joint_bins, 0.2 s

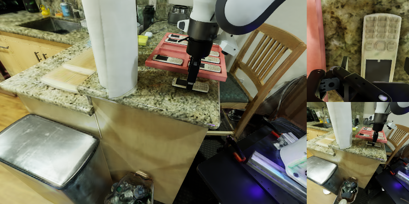R joints 17 -8 17 -143 2 135 -15, 378 249 19, 1 -1 -100, -72 69 -1, 88. Camera 31 608 335, 64 -38 -66, -46 -88 6

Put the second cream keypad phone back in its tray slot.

128 128 128 128 128 128 128 255
